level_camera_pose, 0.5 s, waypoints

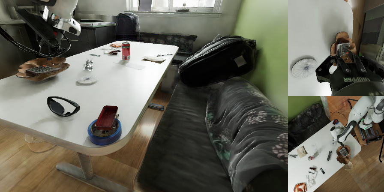R -441 180 643, -58 80 15, -73 -59 33, 43. Camera 317, 2 51 86, 100 -3 0
R390545411442580515427441533043

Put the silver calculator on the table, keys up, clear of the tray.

R389555417445582517426443535042
